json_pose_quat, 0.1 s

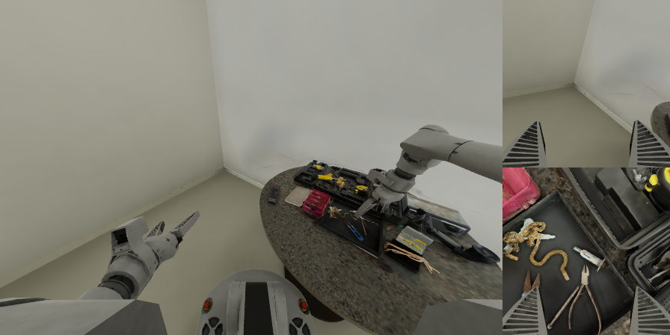R 355 -533 57, 12 3 -99, 22 -98 0, 119. L 218 272 175, 93 2 -36, 13 -95 27, 119. Base. Camera -120 23 583, 86 0 -51, 0 -100 0
{"right": {"position": [0.355, -0.533, 0.057], "rotation": [0.008, -0.992, -0.111, -0.063], "gripper": 0.119}, "left": {"position": [0.218, 0.272, 0.175], "rotation": [0.075, 0.813, 0.131, 0.562], "gripper": 0.119}, "base": [0.000, 0.000, 0.000]}

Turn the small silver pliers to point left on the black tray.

{"right": {"position": [0.348, -0.530, 0.040], "rotation": [0.005, -0.995, -0.099, -0.027], "gripper": 0.073}}
